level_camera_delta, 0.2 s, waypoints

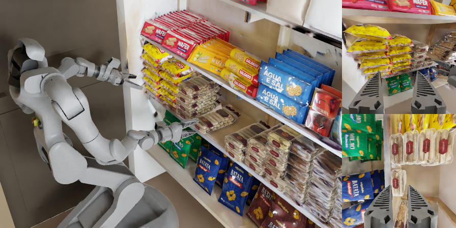R 125 1262 1726, 78 20 59, 17 -98 11, 56. L -185 1119 1947, 84 45 30, 33 0 -94, 119. Base. Camera 1308, 0 56 83, 100 0 0

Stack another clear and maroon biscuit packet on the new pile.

R495500495500500500501 L500500500500500500500 B500500500
